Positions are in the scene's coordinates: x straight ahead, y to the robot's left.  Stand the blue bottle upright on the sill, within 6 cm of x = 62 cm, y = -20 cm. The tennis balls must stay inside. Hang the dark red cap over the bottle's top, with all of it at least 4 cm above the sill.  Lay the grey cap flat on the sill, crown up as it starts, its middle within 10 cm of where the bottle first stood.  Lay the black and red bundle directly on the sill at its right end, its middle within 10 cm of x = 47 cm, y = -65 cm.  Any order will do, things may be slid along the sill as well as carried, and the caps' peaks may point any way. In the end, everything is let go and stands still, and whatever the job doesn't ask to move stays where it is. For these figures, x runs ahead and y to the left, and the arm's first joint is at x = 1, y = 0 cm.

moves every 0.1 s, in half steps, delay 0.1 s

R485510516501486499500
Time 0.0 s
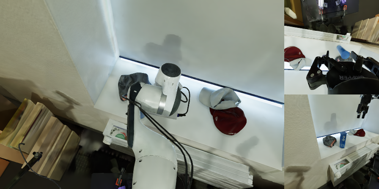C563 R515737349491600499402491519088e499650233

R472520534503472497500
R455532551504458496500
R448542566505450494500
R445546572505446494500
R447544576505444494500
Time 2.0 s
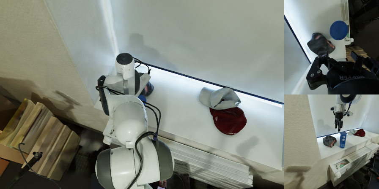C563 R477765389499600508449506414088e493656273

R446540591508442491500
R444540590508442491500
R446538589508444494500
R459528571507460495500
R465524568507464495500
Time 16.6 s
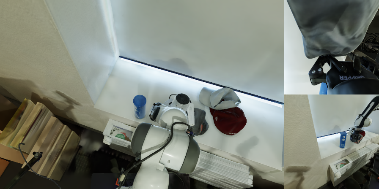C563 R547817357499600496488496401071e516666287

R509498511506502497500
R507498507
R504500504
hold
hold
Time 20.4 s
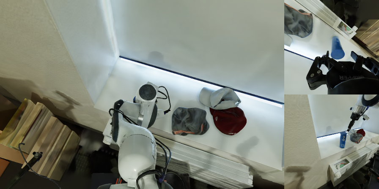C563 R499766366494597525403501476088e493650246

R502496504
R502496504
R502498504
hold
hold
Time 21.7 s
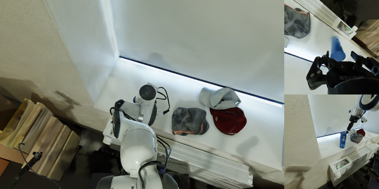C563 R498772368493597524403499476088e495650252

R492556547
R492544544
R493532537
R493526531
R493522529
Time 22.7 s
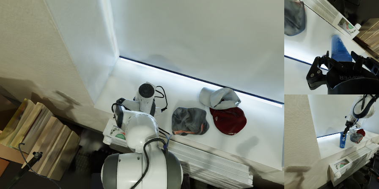C563 R497783376493597523403499475088e498653266

R494512519
R496508516
R495506514
R496508510
R497506506
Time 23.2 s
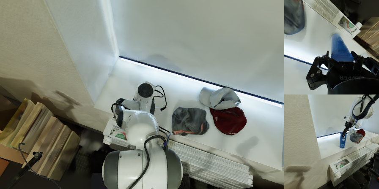C563 R496784378493597524403500475088e498654268

R500504503
hold
R504498501
R506498500
R504498498
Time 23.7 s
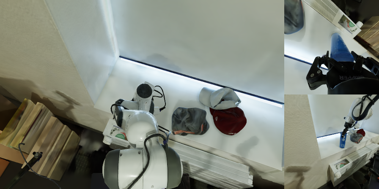C563 R496785378494597525403500476088e498655269

hold
hold
hold
hold
R500500497500500500460
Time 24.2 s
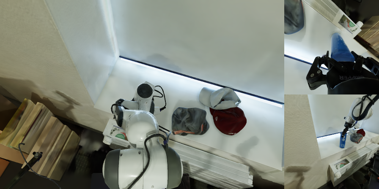C563 R496785378494597525403500476088e498655269

R500500497500500500460
R500500497500500500460
R500500497500500500460
R500500497500500500460
R500500497500500500460
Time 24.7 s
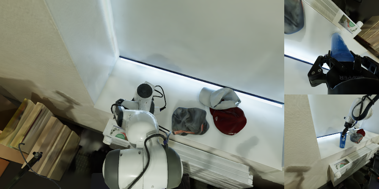C563 R496785379494597525403500476077e498655269

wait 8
R514478505
R530458511500502500490
R555454526500510500490
R575452539500516500490
R588456549500520500490
R568468541499516501490
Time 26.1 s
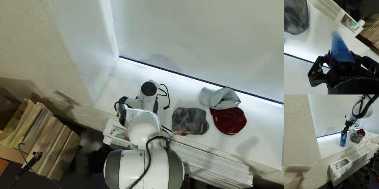C563 R503781381495596526402500481077e499654268

R567478545497518500490
R567488551497520500490
R579494559497522500490
R569498555499520501490
R575500558499520501490
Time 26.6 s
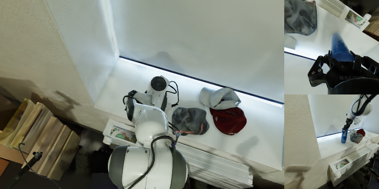C563 R516778386498596527400500492077e502655270

R579500559497522500490
R586498563497524500490
R573496556497520500490
R576496559497520500490
R575498558497522500490
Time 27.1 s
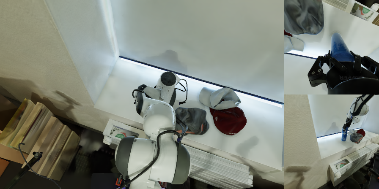C563 R530779393501596527400500505077e506658276

R573498556497522500490
R560498550497516500490
R551506545497514500490
R543512539497510500490
R535516535497510500490
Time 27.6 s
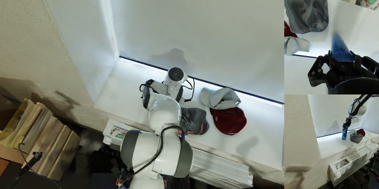C563 R540779398503596527401499515077e509661282

R531514531497508500490
R525514529499506499490
R519512526
R517512523
R517512523
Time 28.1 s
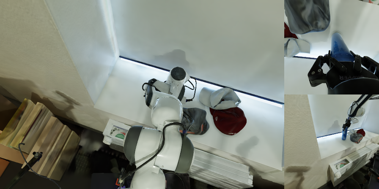C563 R543783400504597525402499518077e510664285

R518512525
R518510525
R517504526
R515504525
R515504522
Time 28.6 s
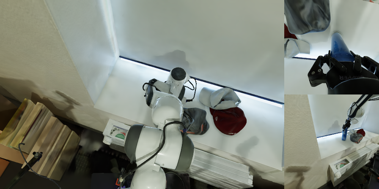C563 R544785400504597525402499518077e511665287

R515504522
R514504521
R512504519
R508504515
R503502508
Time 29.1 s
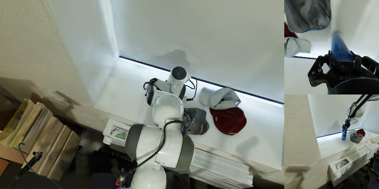C563 R545785402504597526402500518077e511666288

R497502503
R496502499
R496502496
R496502496
R496502496
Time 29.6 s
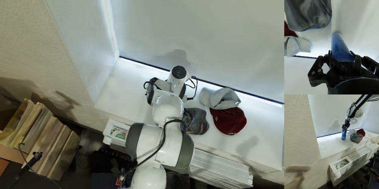C563 R546785404505596526402500519077e512667289

R496502496
R496502496
R496502496
R496502496
R496502496
R497502497
R498502496
R498502496
R498502496
R498502496
R498502496
R498502496
R498502496499500501514
R498502496499500501512
R498502496499500501512
R499498499500500500505
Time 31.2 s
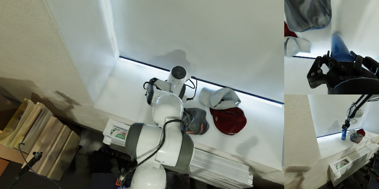C563 R545786403505597525402500519085e511667289

R502490507
R503486508
R503486508
R503486508
R503488506
R502492504
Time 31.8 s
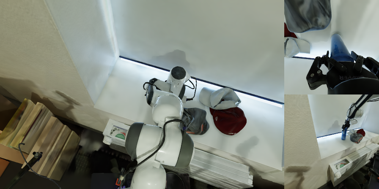C563 R545786403505597525402500519088e511667289

R501496501
hold
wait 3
R498480487
R496458475
R497422456
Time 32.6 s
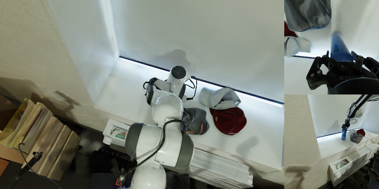C563 R545784403505596526402500519088e511666288

R499396434497502503500
R528412431497504506500
R555438437499508510500
R574470446500508511500
R586502462500506511493
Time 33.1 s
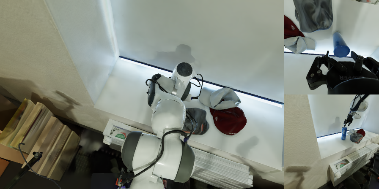C563 R550769398504596528403498523088e510660279

R588522475500506511493
R589528486499504513495
R562526497499502510500
R567528507500502511500
R573530513500502511500
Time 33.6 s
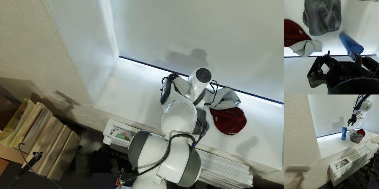C563 R566770393501596529405492529081e514661278

R585532513502504513500
R570526513502502510500
R576528512502502510479
R578530515502502510479
R587532515502502513483
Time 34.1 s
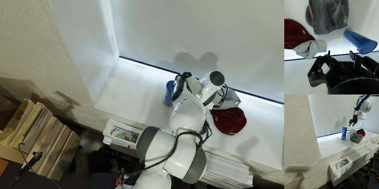C563 R578773393497595531407486534073e520665282

R571528514502500510493
R576532515503502511500
R578534515503502511500
R588536516503504514500
R570530516503502511500
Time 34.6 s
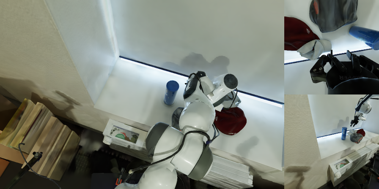C563 R592777394494594533410481538060e528670286

R576532515503502511500
R579534518503502511500
R589536519505504513500
R571530517505502510500
R577534517506502511500
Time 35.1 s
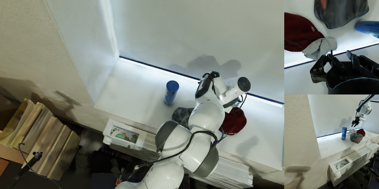C563 R605781394491593535413475543060e536678289

R580534517506502511500
R590536518506504514500
R574530517506502511500
R573532515505502510500
R566530517506500508500
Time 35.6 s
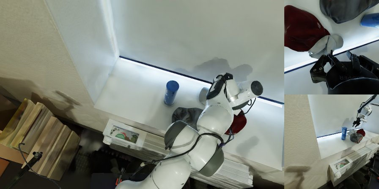C563 R619785394488592537417470547060e544687291

R562526519506500508500
R557526517506502508500
R550524516506502508500
R536520514505500507500
R529516513505500507500
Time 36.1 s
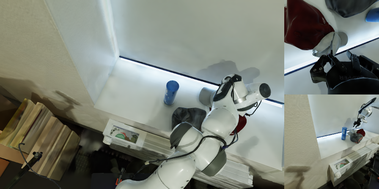C563 R628788395486591539418467548060e550696293

R526514513505502507500
R526512510505502507500
R527514509505502507500
R529514507505502507500
R527516506503502508500
